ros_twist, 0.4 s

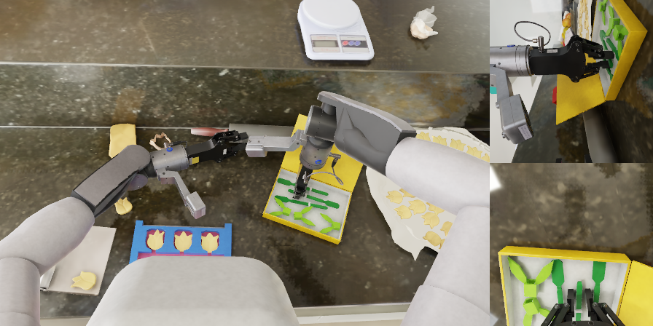R 475 -223 15, -1 0 -100, 94 -34 -1, 13. L 573 -86 86, 31 -95 0, 0 0 -100, 30. Camera -7 11 846, 56 -11 -82, -6 -99 9

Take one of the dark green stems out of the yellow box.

right_twist: {linear: {x: 0.005, y: -0.002, z: 0.000}, angular: {x: 0.00, y: 0.00, z: 0.00}}
right_gripper: {position: 0.014}
left_twist: {linear: {x: 0.000, y: 0.000, z: 0.000}, angular: {x: 0.00, y: 0.00, z: 0.00}}
left_gripper: {position: 0.030}
